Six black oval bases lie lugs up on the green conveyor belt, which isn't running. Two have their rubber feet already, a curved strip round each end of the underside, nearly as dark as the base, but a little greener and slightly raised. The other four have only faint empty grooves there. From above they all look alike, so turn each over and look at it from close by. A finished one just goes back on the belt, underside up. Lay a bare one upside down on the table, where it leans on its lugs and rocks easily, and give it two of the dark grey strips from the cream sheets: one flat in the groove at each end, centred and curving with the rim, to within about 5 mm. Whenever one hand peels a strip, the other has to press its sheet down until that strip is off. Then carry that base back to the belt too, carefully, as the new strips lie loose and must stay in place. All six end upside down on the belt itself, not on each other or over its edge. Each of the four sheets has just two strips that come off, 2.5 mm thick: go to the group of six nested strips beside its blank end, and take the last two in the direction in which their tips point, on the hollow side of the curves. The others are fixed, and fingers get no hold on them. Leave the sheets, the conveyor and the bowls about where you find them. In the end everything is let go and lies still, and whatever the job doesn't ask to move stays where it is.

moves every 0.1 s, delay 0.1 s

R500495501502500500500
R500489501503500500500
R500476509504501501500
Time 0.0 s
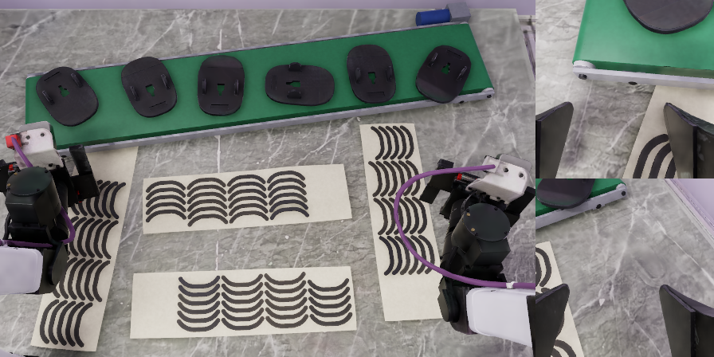C567 R585697340536520591593496464087 L410709347473540588596506527086

R499462518504501503500
R499459531500502504500
R499462541496503505500
R499477541489503506500
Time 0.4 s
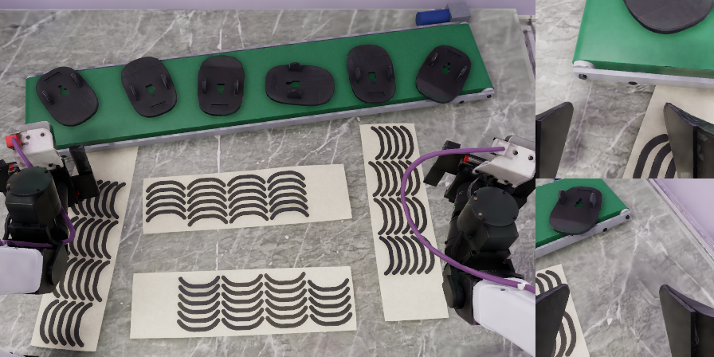C567 R584686346536516592593499464087 L410709347473540588596506527086

R501495525487503505500
R501505525484504505493
R502508528482504506493
R502502540482505506495
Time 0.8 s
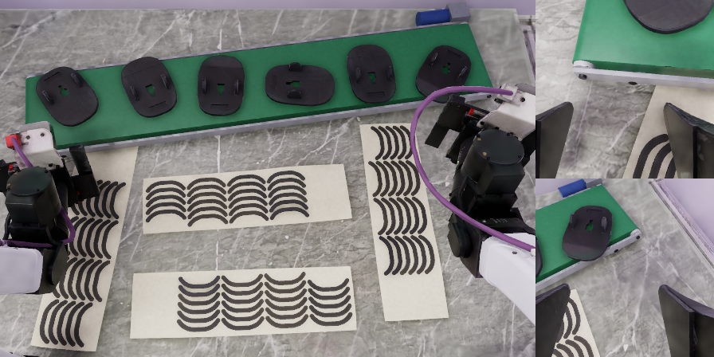C567 R584681357536526590593500463083 L410709347473540588596506527086

R503498532486505505500
R502502529485505506500
R502507529484505506500
R503505538483505507500
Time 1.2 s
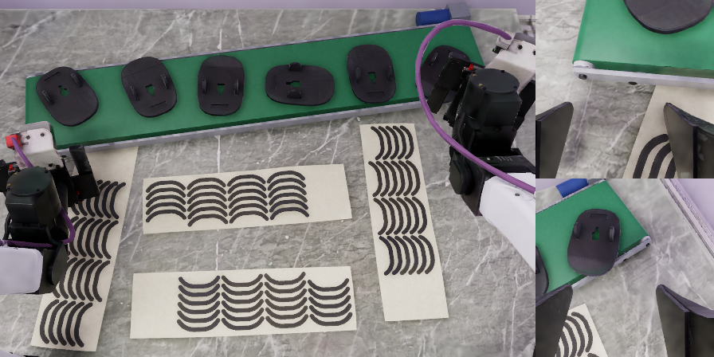C567 R583680369537539584592500460080 L410709347473540588596506527086

R503504530486505506500
R502509527485504506500
R501513525485504506500
R501513529486504506500
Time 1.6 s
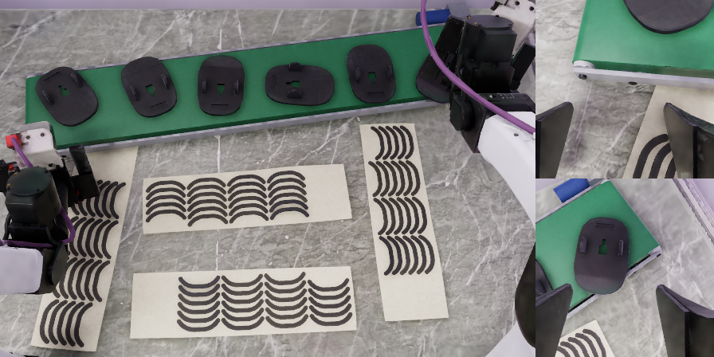C567 R584681381537551577590499457080 L410709347473540588596506527086

R502513523487504505500
R503514514489503504500
R503512509492503503500
R503510507494503503500
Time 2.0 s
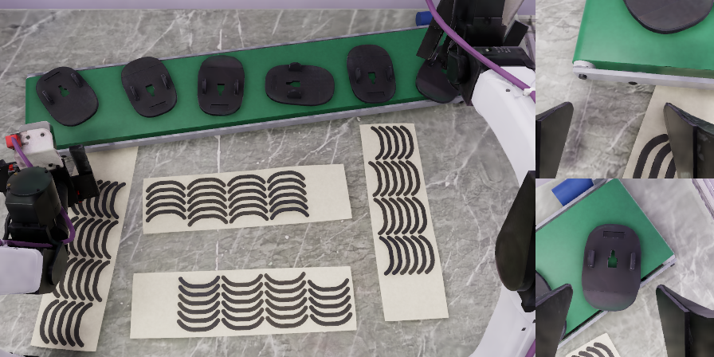C567 R583685390537561570589498455080 L410710347473540588596506527086

R503508508496503502500
R503505508497502502500
R503503508498502502500
R503500507
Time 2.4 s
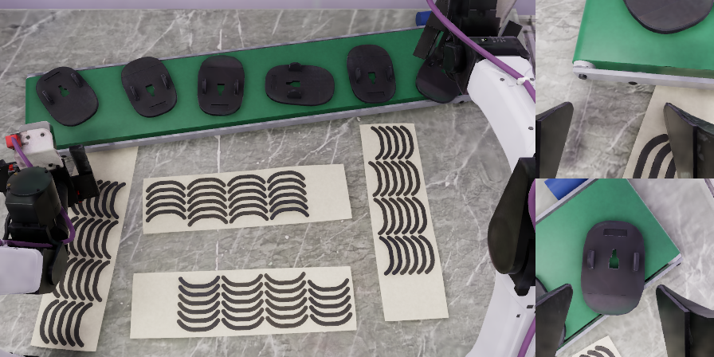C567 R583689392536565566589497454080 L410710347473540588596506527086

R503500506
R504502506
R504501506
R504499506
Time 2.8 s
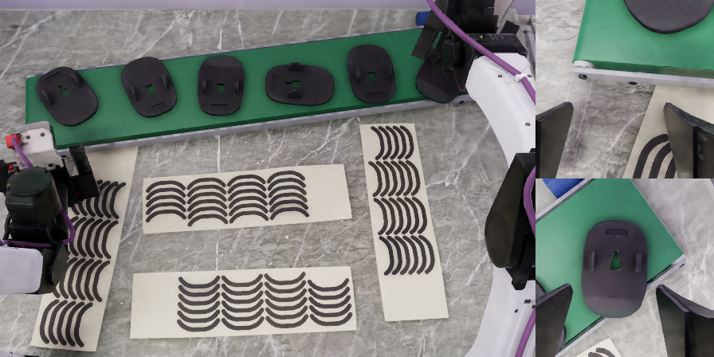C567 R583691392536567565589497454080 L410710347473540588596506527086

R504496506
R503493506503502500500
R504492506503502500500
R503493505503502500500
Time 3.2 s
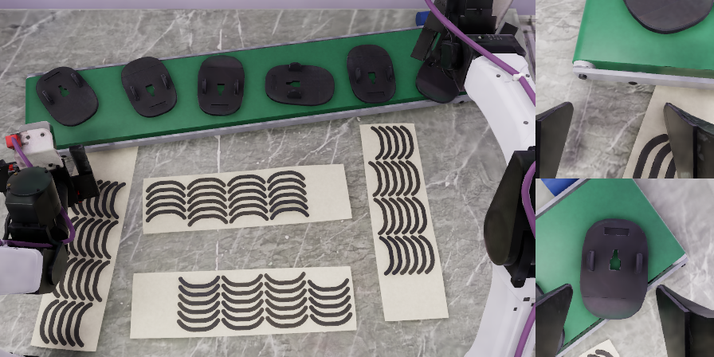C567 R583692393536567565589497454080 L410710347473540588596506527086

R503496503
R503499501
R502500501
hold
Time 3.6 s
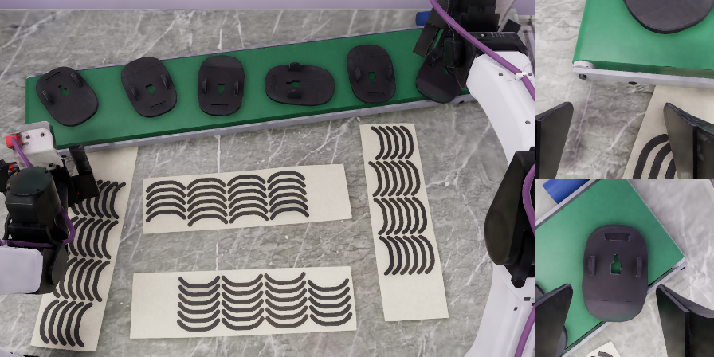C567 R584691394536566566588498453080 L410710347473540588596506527086

hold
hold
hold
hold
hold
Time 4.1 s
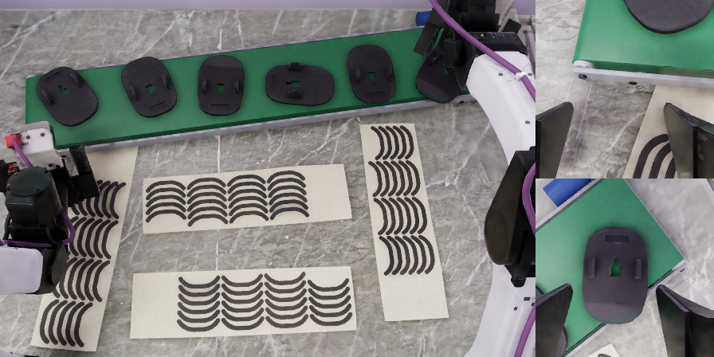C567 R584690394537566566588498453080 L410710347473540588596506527086

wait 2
R500502501
R501502503
R503504507501501500500
R505503512503502500500
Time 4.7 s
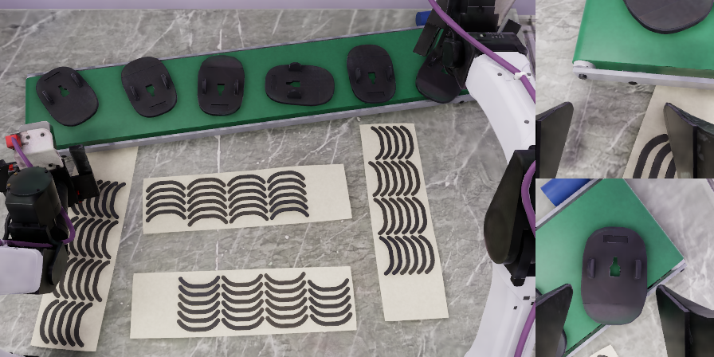C567 R584692394537566566588498452080 L410710347473540588596506527086

R507503515504502500500
R507503517504502501500
R506503514503502501500
R504503510
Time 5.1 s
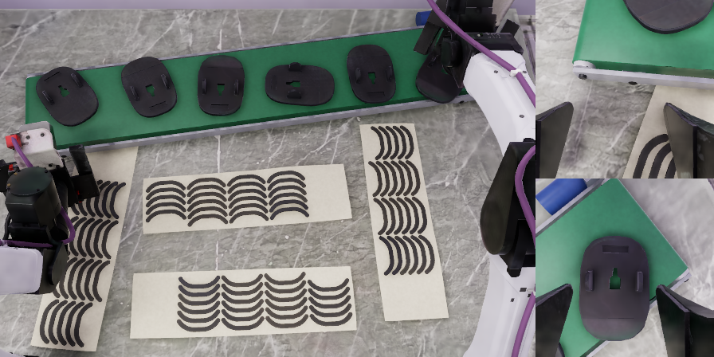C567 R586695398538565566587498451080 L410710347473540588596506527086

R502503506
R500503504501500500500
R500505503500500500500
R500508502
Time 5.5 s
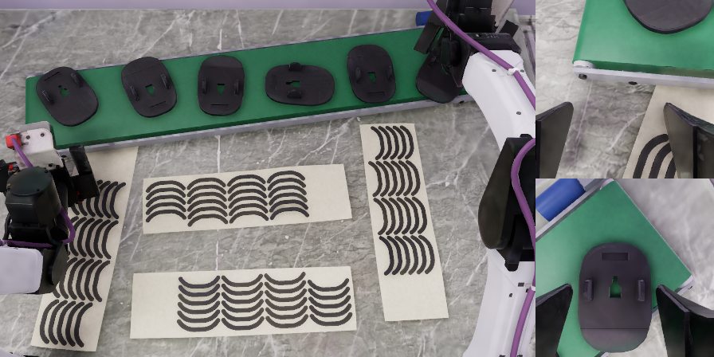C567 R587697399539565566587499450080 L410710347473540588596506527086

R500511501498500500500
R500512500
R500509500
R500507500499500500500
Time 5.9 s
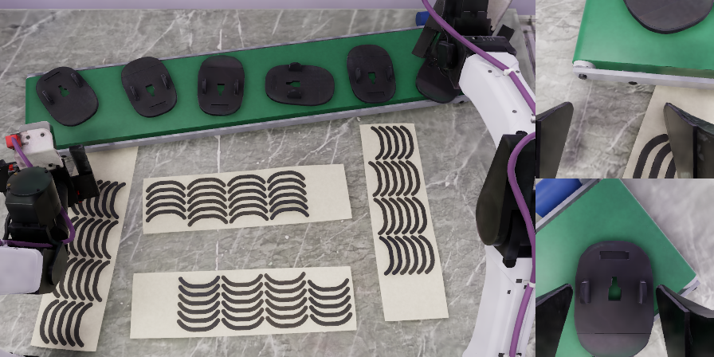C567 R587700399539566565587498450080 L410710347473540588596506527086

R500508499
R500509499
R500511499
R500512498
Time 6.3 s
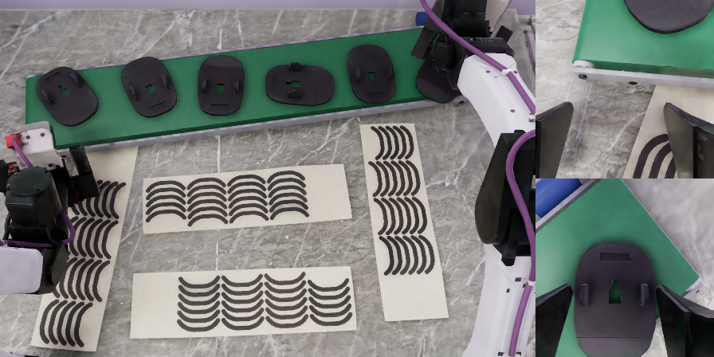C567 R587701400539566565587498450080 L410710347473540588596506527086

R500513497
R500514496
R500514495
R500513495497500500500
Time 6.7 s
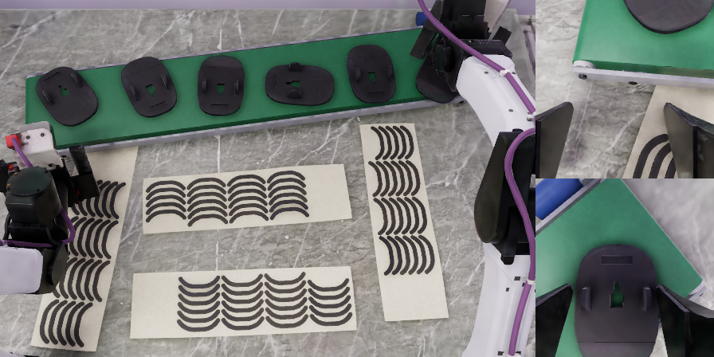C567 R587703401539565565587499450080 L410710347473540588596506527086

R500512494497500500500
R500510494497500500500
R500509494
R500508495
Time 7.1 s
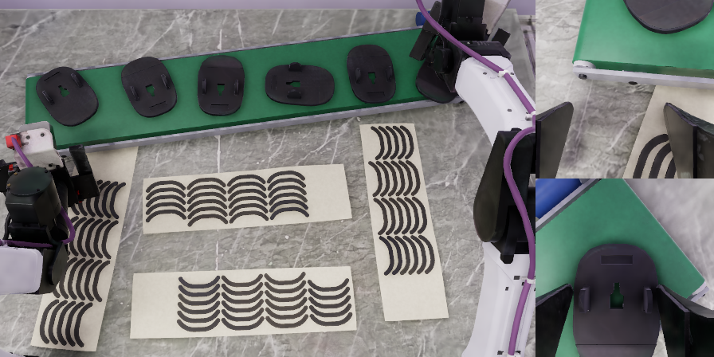C567 R587704401539565565587498450080 L410710347473540588596506527086

R500508495
R500506496
R500506496
R500506496
R500506496498500500469 L500496501501500500500
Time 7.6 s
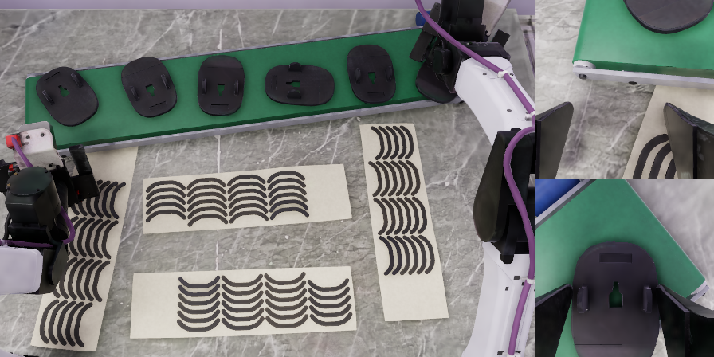C567 R587704400539566565587498450080 L410710347473540588596506527086

R500506496498500500469 L500492501502500500500
R501501495498500500477 L500481503506500500500
R499496496499499500487 L500470504510500500500
R499483496502499500486 L501454507514500499500
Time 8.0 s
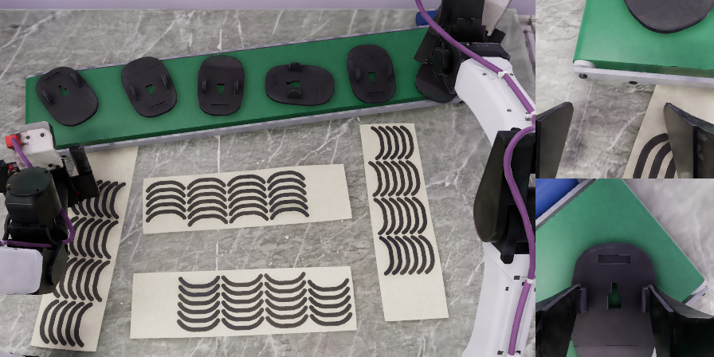C567 R587704400539565565586499449064 L410709347473539588596506527086

R499469497504499500486 L503445509516501498500
R499454498507499500490 L509444511514503495500
R499438499510499500490 L515448511510504492500
R495426499513499503490 L526457513503508486500
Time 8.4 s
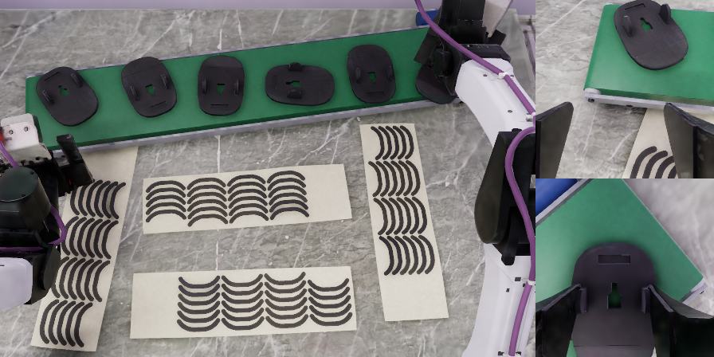C567 R587703399539565565586499449064 L410695349474527593596501527086

R491417500516499505490 L534462515499510482500
R481424495516498512490 L544471514494514478500
R470437490515497518490 L549480510489516476500
R460453485513496525490 L551486508487517475500
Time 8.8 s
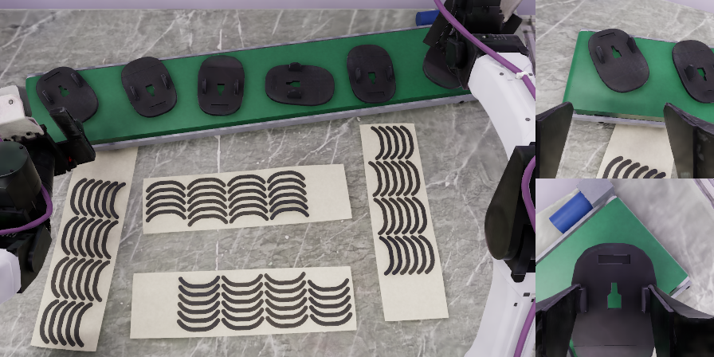C567 R586688399538559571585507448064 L418683353484529594597486520086

R454460484512495528490 L552486506487517474500
R449462485513495531490 L554485505487517474500
R445460486515494532490 L554486506487517474500
R442456488517494533490 L555488506487518474500
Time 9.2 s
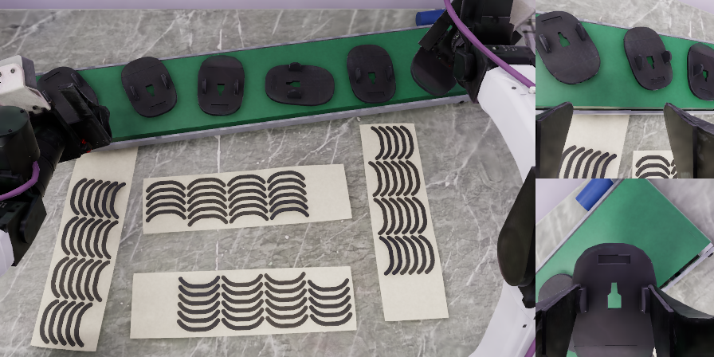C567 R580685393527563573581525448064 L428679356502539592594469511086

R441454489518494533490 L554489506486518473500
R441452490519494533490 L555487505487518473500
R442452490519494533490 L555484505488518473500
R442452490519494533490 L556482505489518473500
